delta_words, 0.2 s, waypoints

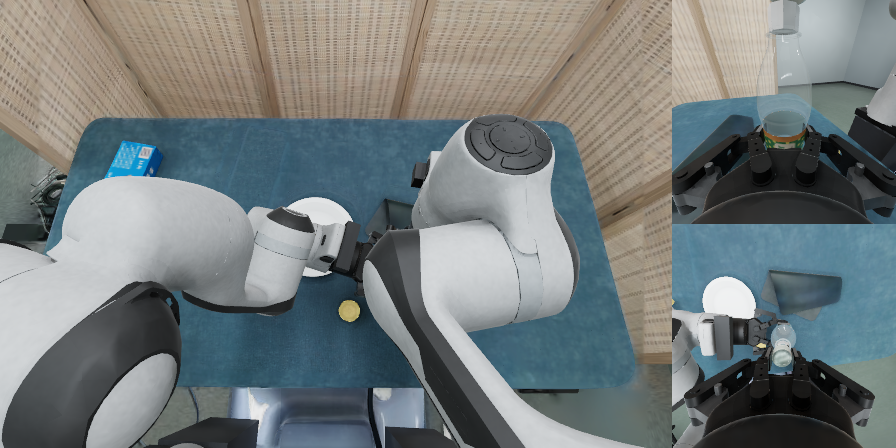R 140 579 167, 0 100 0, 98 0 -17, 29. L 142 737 169, 94 24 -25, -26 0 -96, 54. Camera 844, 1 93 36, 100 -1 0

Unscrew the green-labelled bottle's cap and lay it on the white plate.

R right 3 down 4 tipaway 0 close 29 L left 3 down 6 tipleft 1 close 40
